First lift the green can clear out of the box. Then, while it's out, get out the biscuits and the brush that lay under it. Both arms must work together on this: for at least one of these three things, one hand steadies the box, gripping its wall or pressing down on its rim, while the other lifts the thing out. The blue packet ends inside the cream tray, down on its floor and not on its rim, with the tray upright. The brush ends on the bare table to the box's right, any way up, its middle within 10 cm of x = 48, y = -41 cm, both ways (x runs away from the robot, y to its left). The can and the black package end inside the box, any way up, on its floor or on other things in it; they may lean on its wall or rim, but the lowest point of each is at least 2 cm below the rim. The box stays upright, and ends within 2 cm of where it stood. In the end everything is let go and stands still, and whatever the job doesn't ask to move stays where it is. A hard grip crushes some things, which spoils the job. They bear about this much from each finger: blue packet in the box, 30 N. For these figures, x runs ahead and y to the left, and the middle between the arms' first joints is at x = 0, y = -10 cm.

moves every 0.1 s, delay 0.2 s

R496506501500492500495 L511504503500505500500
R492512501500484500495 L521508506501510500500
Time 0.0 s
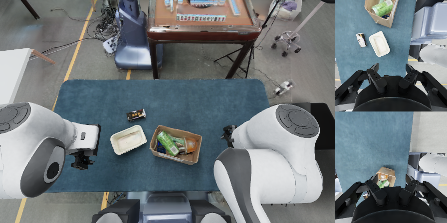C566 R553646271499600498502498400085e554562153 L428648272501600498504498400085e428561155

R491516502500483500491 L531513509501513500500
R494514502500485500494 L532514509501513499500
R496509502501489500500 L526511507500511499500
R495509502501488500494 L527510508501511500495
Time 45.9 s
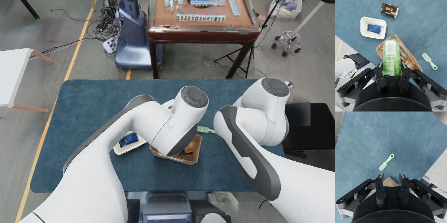C566 R567666302501600500551500414048e552554193 L503661286488599492580514558055e443556200

hold
hold
L499510500500497501490
L498520500500493502490
L498533500500490502490
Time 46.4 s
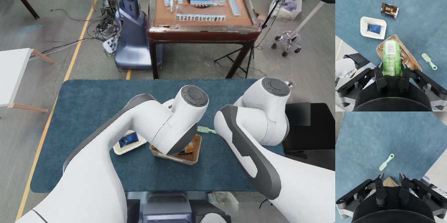C566 R567666302501600500552500414048e552554194 L502661286488599492579515559055e443556202

L498537502501489501490
L498531502501491501490
L500531501501495501490
L500532501
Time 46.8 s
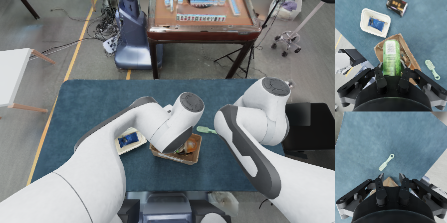C566 R567666302501600500552500414048e552554194 L501673286486599490570517570055e439557212

L501528500
L500529500500502499490
L500528501501505500490
L501533498501509500490
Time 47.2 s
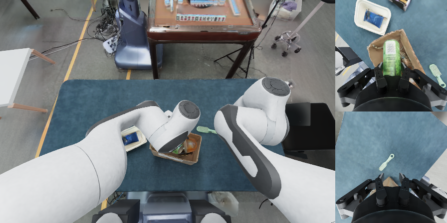C566 R567666302501600500552500414048e552554194 L501685286486598490568517572055e436561222

L501532498500511500490
L500524501500511500490
L501519501500510500490
L502514500500507499490
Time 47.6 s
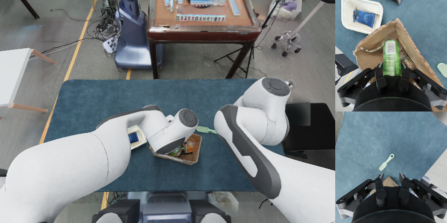C566 R567666302501600500552500414048e552554194 L501697286484598492576517562055e436565230

L501512499500503500490
L500511499
L501511499
L502509499500501499490
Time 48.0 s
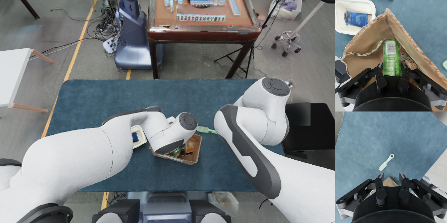C566 R567666302501600500552500414048e552554194 L500703286483598494581518556055e436567235

L500508500
L500508499
L501509498500501500490
L501506498
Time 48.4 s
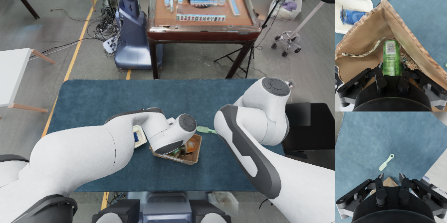C566 R567666302501600500552500414048e552554194 L501706287484598494582517555055e436569237

L501504498
L501503498
L501504498500500499514
L501504498500500499507
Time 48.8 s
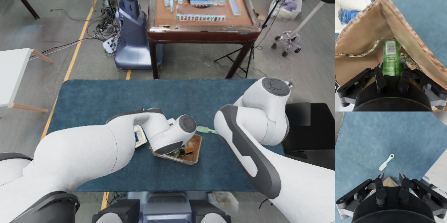C566 R567666302501600500552500414048e552554194 L500707287483598494582517555055e436569237

L501504498500501499507
L501502498
hold
hold
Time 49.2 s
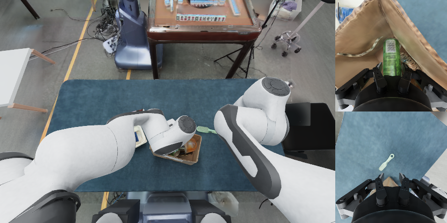C566 R567666302501600500552500414048e552554194 L501708286484599494582517554062e436570237

hold
L500492500500503500500
L500485501500506500500
L499473500500504501500
L498468499
L499462498
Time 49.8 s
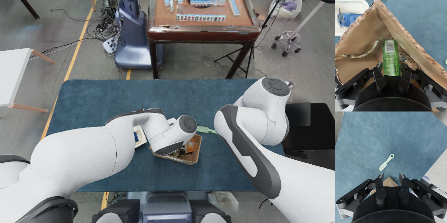C566 R567666302501600500552500414048e552554194 L501702287484599496585516550062e437567233

L499459498
L498453498
L498448499
L494459505498504500500
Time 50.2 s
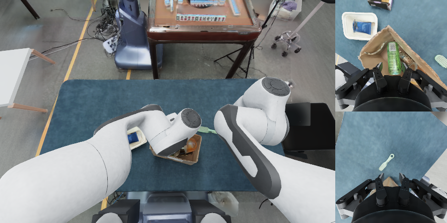C566 R567666302501600500552500414048e552554194 L501688287483599496585516550062e438561222

L490474510497508500500
L485494518494512499507
L482500523493516499507
L481501526494518500500
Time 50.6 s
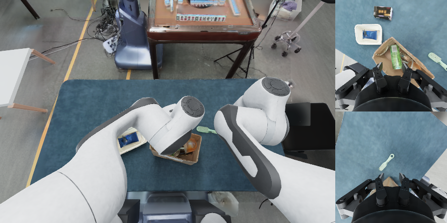C566 R567666302501600500552500414048e552554194 L498673290483598495589518542063e439557211

L480501527494518501500
L480501526494517501500
L480502527494517500500
L480502527494518500500
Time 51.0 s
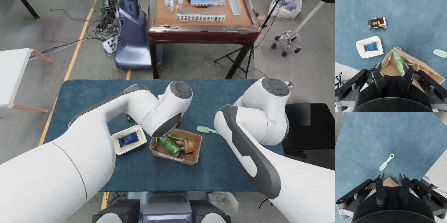C566 R567666302501600500552500414048e552554194 L489674302481598491597520513068e435560221

L480501526494518501500
L481501526494517501500
L481501527495517500500
L480502527494518500500
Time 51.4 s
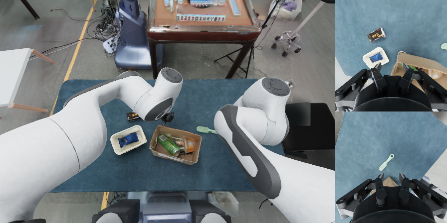C566 R567666302501600500552500414048e552554194 L481675312478597488597521489068e431564229

L480501526494518500500
L480502527494517500500
L480502527495517500500
L481504525494518501500
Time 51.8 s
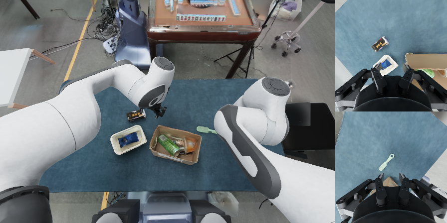C566 R567666302501600500552500414048e552554194 L473675323475596487591518462068e427569237

L482505523494518501500
L485509520494517500500
L485511518495517500500
L485517515495517501500
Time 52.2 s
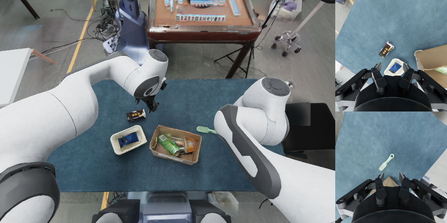C566 R567666302501600500552500414048e552554194 L465678332471595486577514438068e425575244

L486522514495517501500
L488529509494517500500
L489533507495517499500
L493522504497510500500
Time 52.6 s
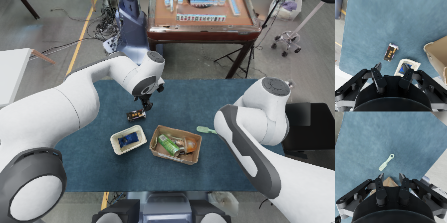C566 R567666302501600500552500414048e552554194 L459687338467594487556508418068e423581250

L496519501498508500500
L497517500498509500500
L497522499498509500500
L496521499498507500500
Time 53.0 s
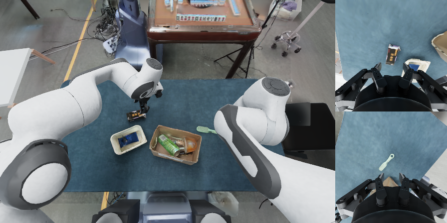C566 R567666302501600500552500414048e552554194 L456695339466593487545504411068e422584253

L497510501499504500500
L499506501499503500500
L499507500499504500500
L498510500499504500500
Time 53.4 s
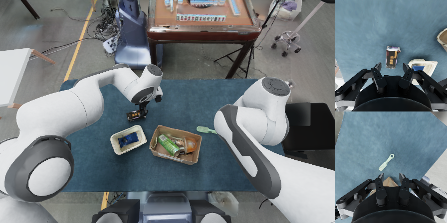C566 R567666302501600500552500414048e552554194 L455702339465593488537502407068e422587255

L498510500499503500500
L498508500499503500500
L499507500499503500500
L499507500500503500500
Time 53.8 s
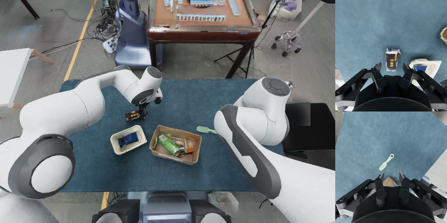C566 R567666302501600500552500414048e552554194 L455705338464593488532500405068e421588256

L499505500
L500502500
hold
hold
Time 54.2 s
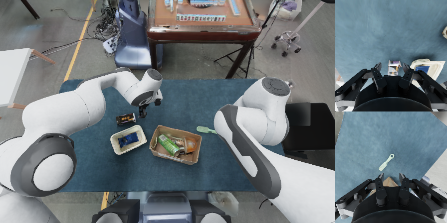C566 R567666302501600500552500414048e552554194 L454707338464593489529500404068e421589256

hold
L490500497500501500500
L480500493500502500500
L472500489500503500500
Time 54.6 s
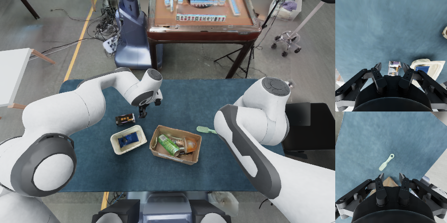C566 R567666302501600500552500414048e552554194 L454707338464593489529500404068e421588256

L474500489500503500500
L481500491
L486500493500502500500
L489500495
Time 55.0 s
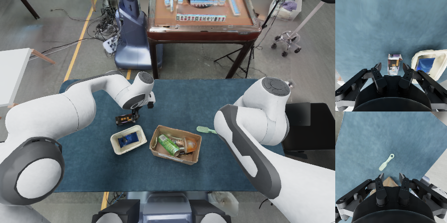C566 R567666302501600500552500414048e552554194 L443707334463592490526500403068e417584252

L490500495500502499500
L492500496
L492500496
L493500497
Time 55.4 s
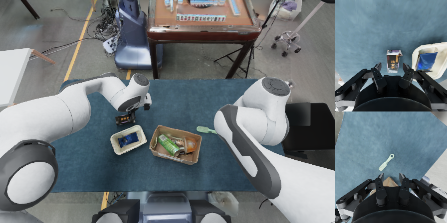C566 R567666302501600500552500414048e552554194 L440707333463593491524500403068e416582250

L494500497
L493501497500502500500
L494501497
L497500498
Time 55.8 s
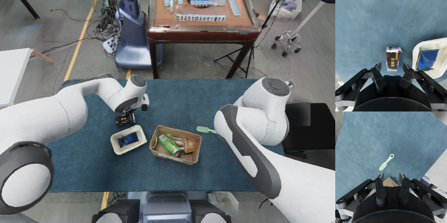C566 R567666302501600500552500414048e552554194 L437707332463593491522500403068e414581249

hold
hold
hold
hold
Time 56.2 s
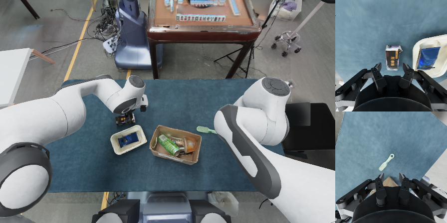C566 R567666302501600500552500414048e552554194 L436707331463593492522500402068e414581249

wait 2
L498508499
L497515499
L496520500
L497517501
L497512501
L497507501
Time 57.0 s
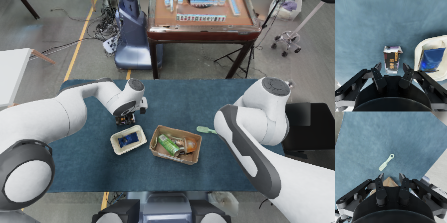C566 R567666302501600500552500414048e552554194 L434713330464593491522499402068e414582250

L498507501
L498508501
L498508501
L497508501
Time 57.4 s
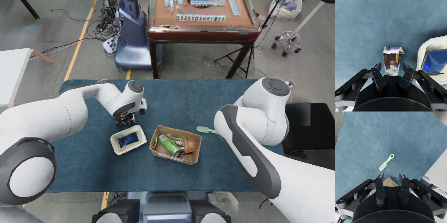C566 R567666302501600500552500414048e552554194 L433716330464593491522499402068e413584251

L497507501
L499505501501500500460
L501503501501500500460
L501501501500500501460
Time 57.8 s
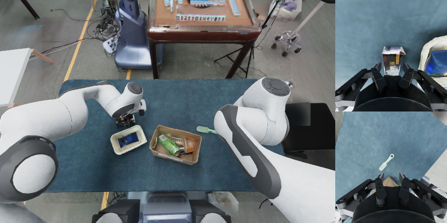C566 R567666302501600500552500414048e552554194 L432718330464593492522500402065e413585252

L500500501500500501460
L499501500500500501460
L499502500500500500460
L499501500500500500460
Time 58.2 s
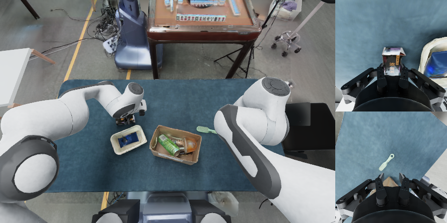C566 R567666302501600500552500414048e552554194 L432718330463593492521500402043e413585252

L500501500500500500460
hold
L500490500
L500479500
L500459499
L500445498499501500490
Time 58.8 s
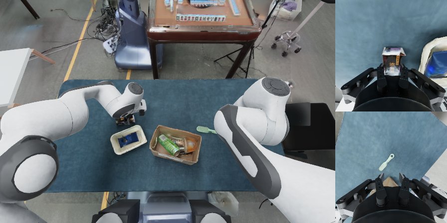C566 R567666302501600500552500414048e552554194 L432716331463593492522500402043e414582250

L501440498499506498490
L501443498498511495490
L501445497498513494490
L501444497498513495490
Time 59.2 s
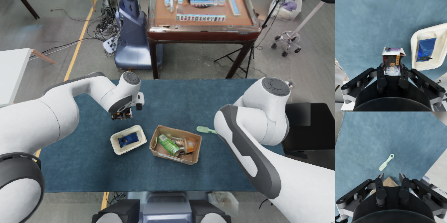C566 R567666302501600500552500414048e552554194 L432696331464593494515499401043e416573241

L510447493498514495490
L517450487497515494490
L524468482498514494490
L527481479498512495490
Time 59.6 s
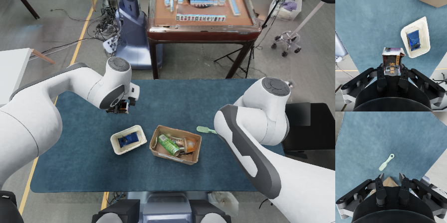C566 R567666302501600500552500414048e552554194 L434675330471596498495496400043e420564228

L528493480499511496490
L528495481499510496490
L528495481499509496490
L532499478498509496490
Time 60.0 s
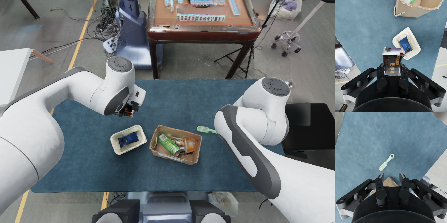C566 R567666302501600500552500414048e552554194 L446667322478597501475495403043e428558216

L520499487500506498490
L519498487500506498490
L523498484499508497490
L533499478499510496490
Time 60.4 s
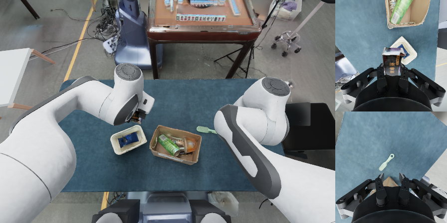C566 R567666302501600500552500414048e552554194 L455667316481598502466495406043e433556211

L521498485500506498490
L518498487499505498490
L523499485498508497490
L533499478499510496490
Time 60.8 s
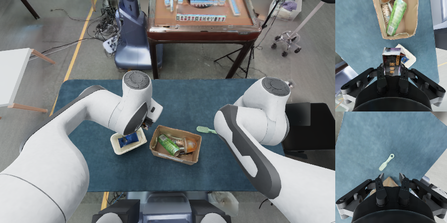C566 R567666302501600500552500414048e552554194 L465667310485599502456496410043e438556205

L521498484500506498490
L517498487500505498490
L523500486499508496490
L534499479499510496490
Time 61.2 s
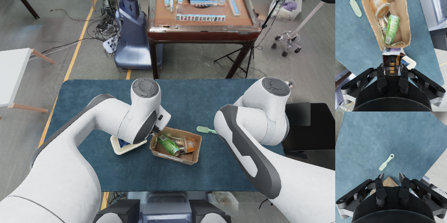C566 R567666302501600500552500414048e552554194 L475667303489599502446496416043e442555199

L521498485500506498490
L516498488499505498490
L517499489499506497490
L523499485499506497490
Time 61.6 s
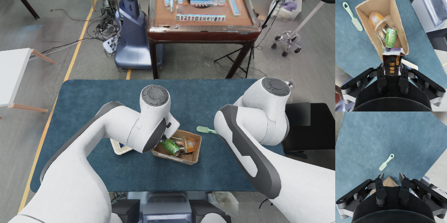C566 R567666302501600500552500414048e552554194 L484667298493600502438498422043e444555196

L519498487500505498490
L511499491499504499490
L509500493499504499490
L510499493500503499490
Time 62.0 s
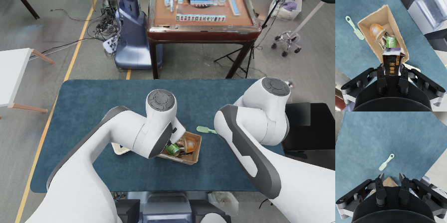C566 R567666302501600500552500414048e552554194 L492667293497600501432499427043e445555194

L510498494500502499490
L508498495500502499490
L507499494500502499490
L507499494500502499490
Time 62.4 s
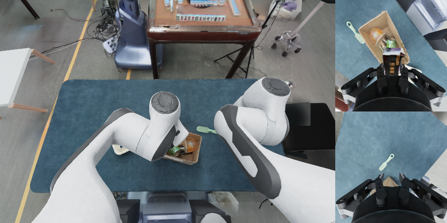C566 R567666302501600500552500414048e552554194 L495667291498600501429499430043e445555194

L506499495500502499490
L504499497
L502499498
L501499499
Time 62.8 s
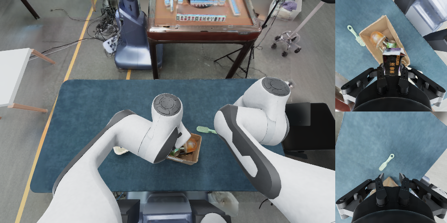C566 R567666302501600500552500414048e552554194 L497667290499600501427500431043e445555193

L501499499
L501499499
L501499498
L501499499
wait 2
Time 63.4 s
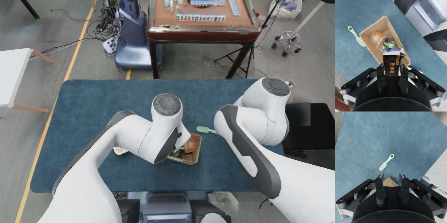C566 R567666302501600500552500414048e552554194 L497667289499600501427500431043e445555193

hold
L500512499
L501524499500501500490
L501536500
L501538502500502500490
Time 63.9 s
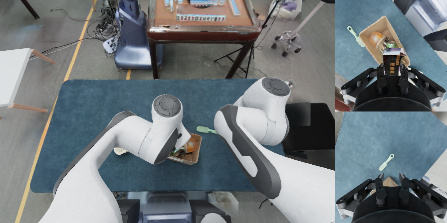C566 R567666302501600500552500414048e552554194 L497671289499600501427500432043e444556197

L501531503
L502528502500502500490
L501524502501503500490
L500522501501503500490
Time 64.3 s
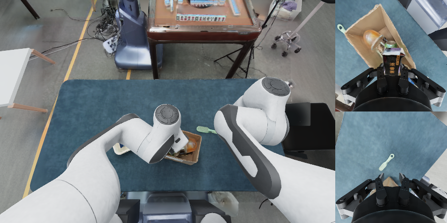C566 R567666302501600500552500414048e552554194 L497683289500600500425500434043e440556208

L501518502
L501514502
L501511502500501500490
L501507501
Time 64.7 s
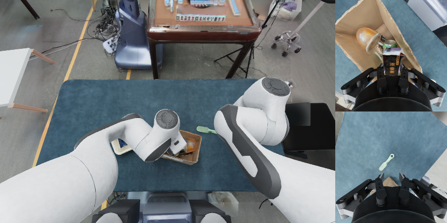C566 R567666302501600500552500414048e552554194 L497692289500600501423500436043e436559217

L502506501
L502506501
L502508501
L501508502
